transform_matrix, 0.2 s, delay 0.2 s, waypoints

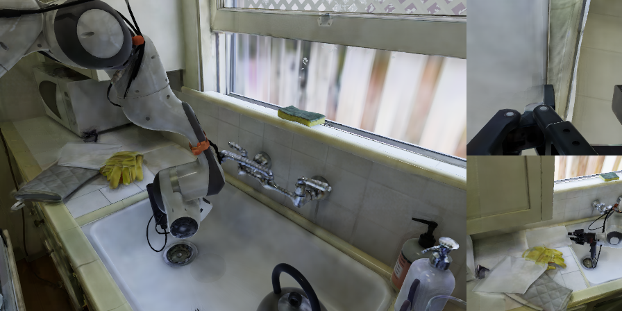R 590 225 11, 49 85 -18, 0 21 98, 50. Camera 169 -542 554, 58 67 -47, 76 -65 1
matrix: -0.872 0.003 0.490 0.590 0.479 0.210 0.852 0.225 -0.100 0.978 -0.185 0.011; gripper: 0.050

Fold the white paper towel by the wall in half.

matrix: -0.875 0.004 0.483 0.590 0.469 0.253 0.846 0.227 -0.119 0.968 -0.223 0.007; gripper: 0.006
